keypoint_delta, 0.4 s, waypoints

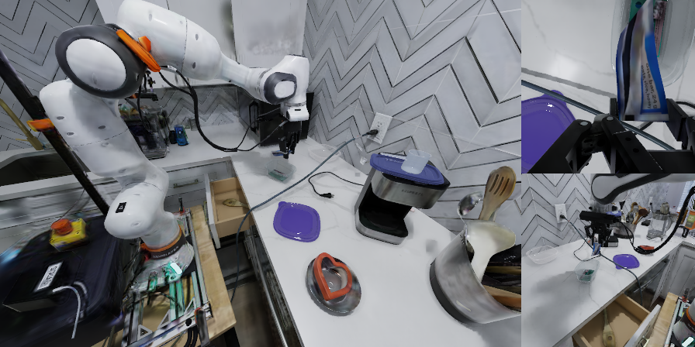R 116 343 633, 1 100 3, 63 -3 78, 47. Camera 515, -1 57 82, 100 2 0

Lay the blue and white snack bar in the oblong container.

R499532542487497512489500498
